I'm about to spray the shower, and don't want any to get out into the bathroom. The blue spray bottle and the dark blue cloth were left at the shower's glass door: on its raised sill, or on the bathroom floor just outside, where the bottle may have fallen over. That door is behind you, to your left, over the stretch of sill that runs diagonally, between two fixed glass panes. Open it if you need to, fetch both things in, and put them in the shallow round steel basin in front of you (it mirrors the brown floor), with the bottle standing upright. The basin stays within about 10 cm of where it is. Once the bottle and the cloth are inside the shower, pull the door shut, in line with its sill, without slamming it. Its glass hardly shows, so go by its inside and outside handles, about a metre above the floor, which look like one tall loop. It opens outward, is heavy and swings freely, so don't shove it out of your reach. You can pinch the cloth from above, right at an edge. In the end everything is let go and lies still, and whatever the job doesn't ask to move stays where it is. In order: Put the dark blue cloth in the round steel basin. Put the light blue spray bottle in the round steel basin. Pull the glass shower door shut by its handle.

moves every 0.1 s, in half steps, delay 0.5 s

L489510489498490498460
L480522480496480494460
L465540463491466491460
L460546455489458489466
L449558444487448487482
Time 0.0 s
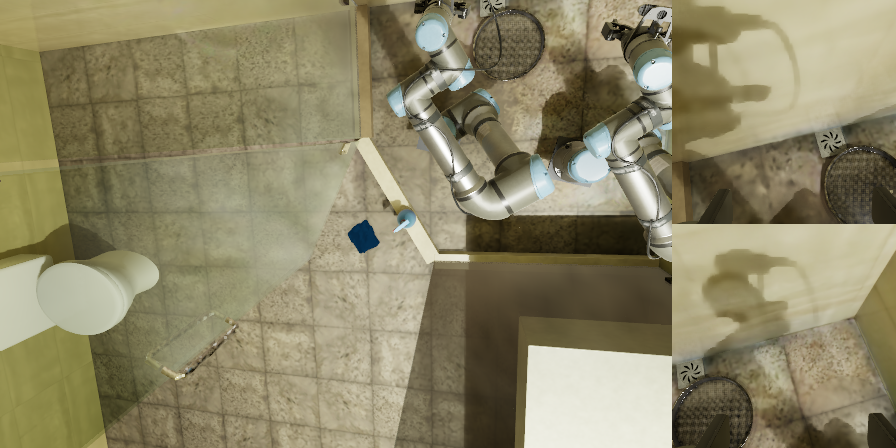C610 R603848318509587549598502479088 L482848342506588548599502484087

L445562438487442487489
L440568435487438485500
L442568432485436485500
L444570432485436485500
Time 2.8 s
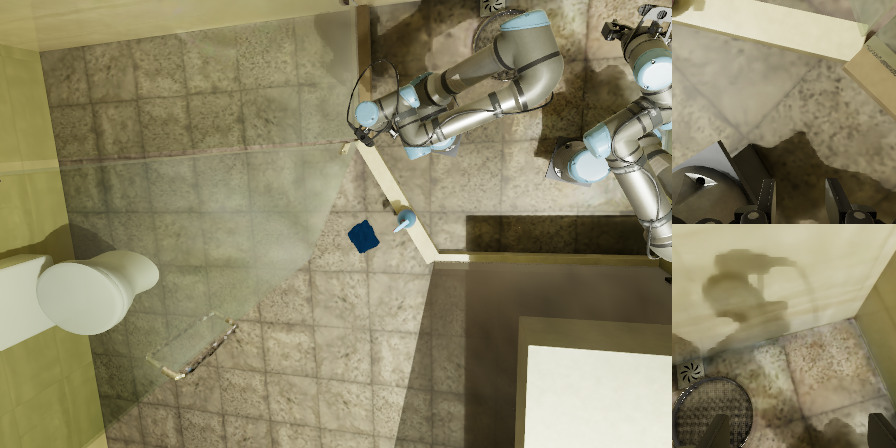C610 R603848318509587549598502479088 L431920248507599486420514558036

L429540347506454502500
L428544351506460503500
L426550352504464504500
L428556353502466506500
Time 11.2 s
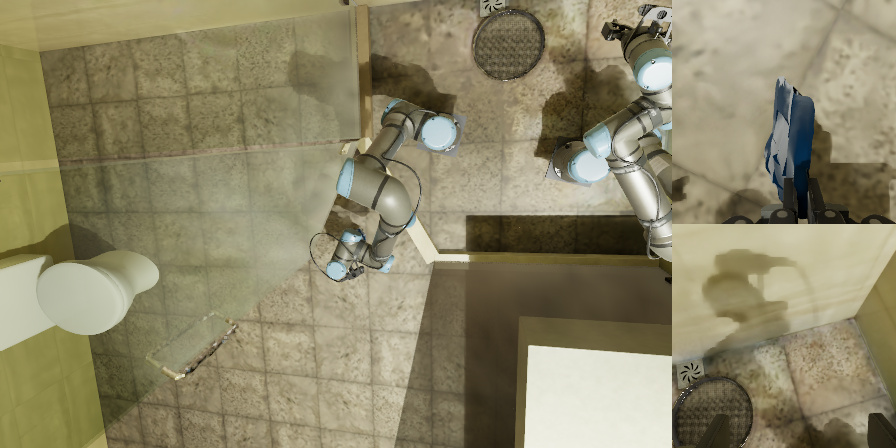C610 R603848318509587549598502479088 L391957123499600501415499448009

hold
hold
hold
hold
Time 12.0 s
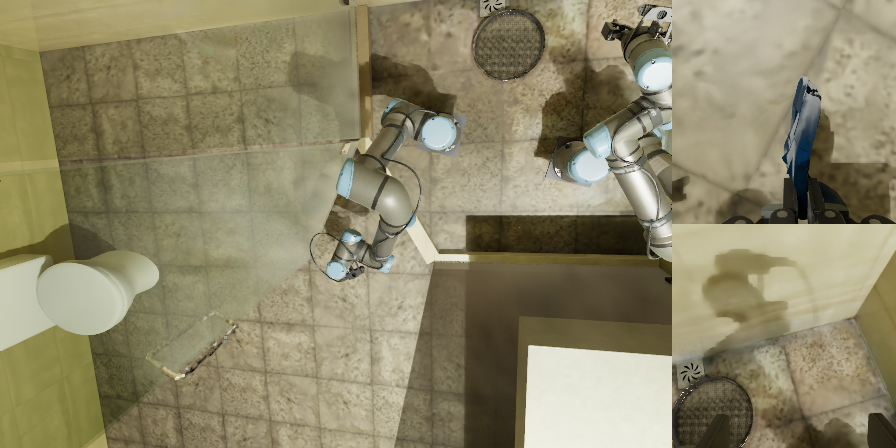C610 R603848318509587549598502479088 L391957123499600501415500448009

L522458597500518500491
L528448624500524500491
L531444638498526500491
L537444654498528500491
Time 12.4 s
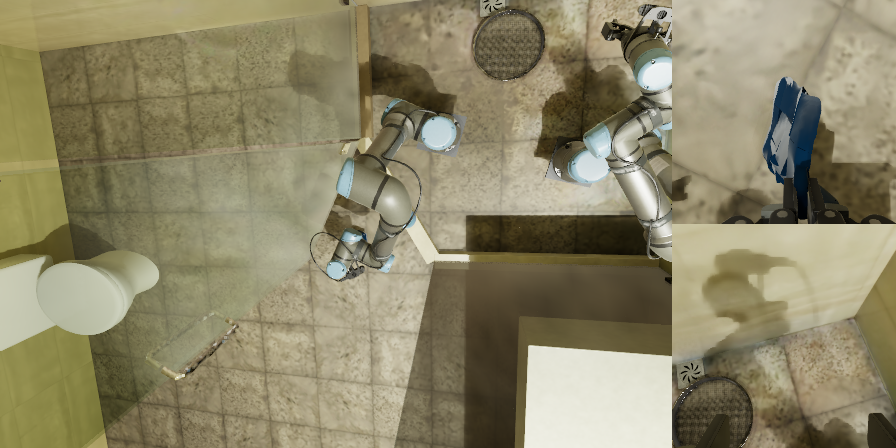C610 R603848318509587549598502479088 L392956126499600501414500449009

L537446654498528500491
L539450655500530500491
L539454657500530500491
L541460659500530500491
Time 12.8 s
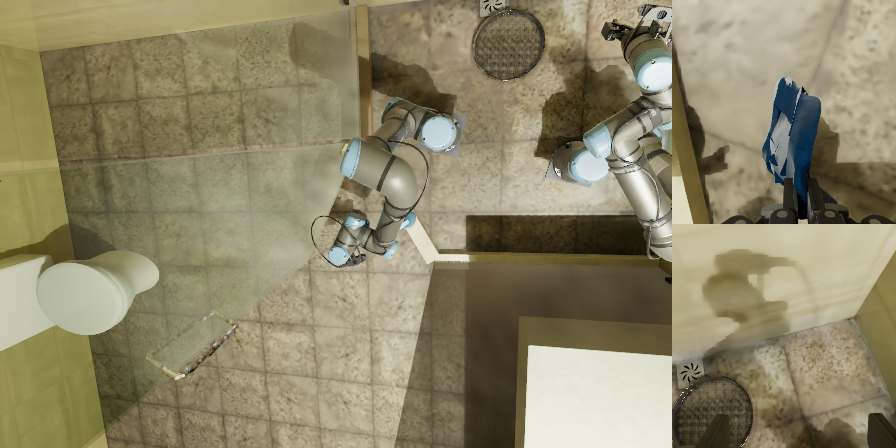C610 R603848318509587549598502479088 L398947150500600501407500463009

L541464659500530500491
L543470659500532500491
L543472659498532500491
L545478661498534500491
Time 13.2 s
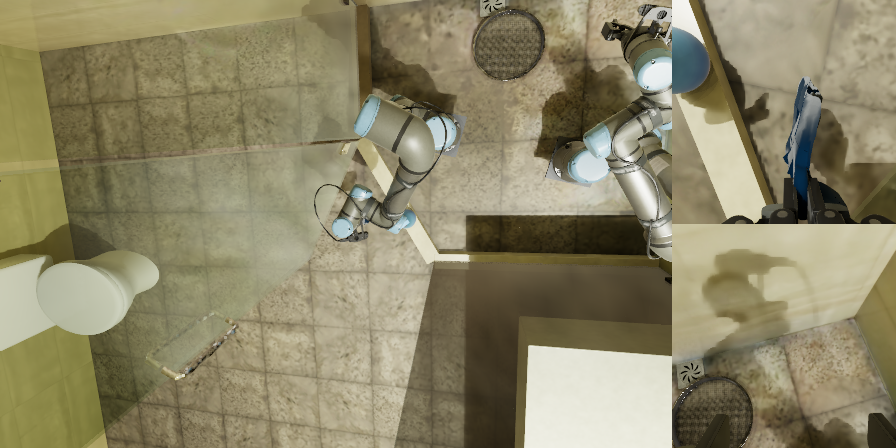C610 R603848318509587549598502479088 L404939175500600501402500479009

L545482661498536500491
L549488661500540500491
L549490661500542500491
L551496656500550500491
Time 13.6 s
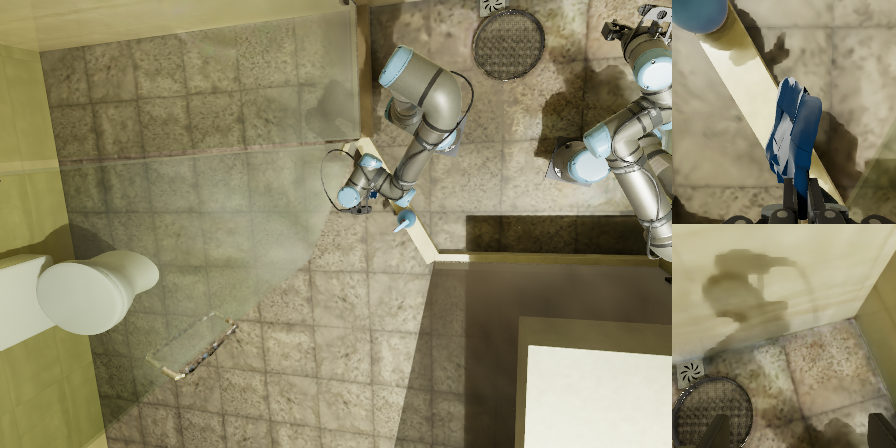C610 R603848318509587549598502479088 L412933204500600501400500498009

L549498655500558500491
L546500641498564500491
L539500629500564500491
L533504614500564500491
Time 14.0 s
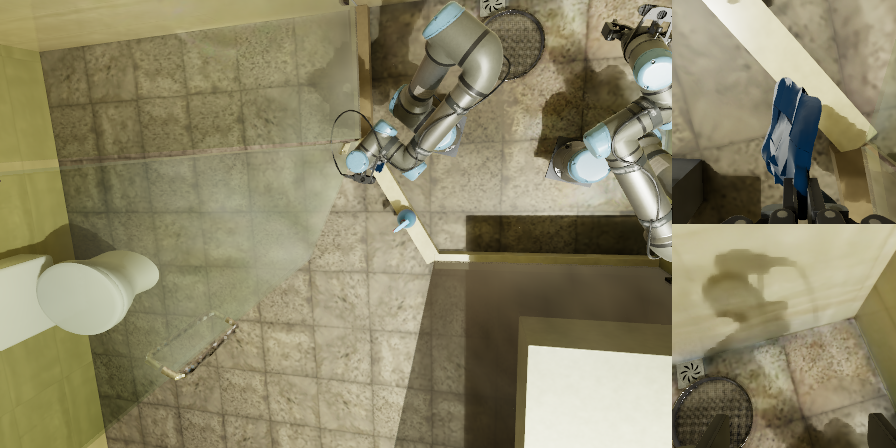C610 R603848318509587549598502479088 L420929233500600500403500522009

L533504606500564500491
L530508600500566500491
L530512596500566500491
L530516594500566500491
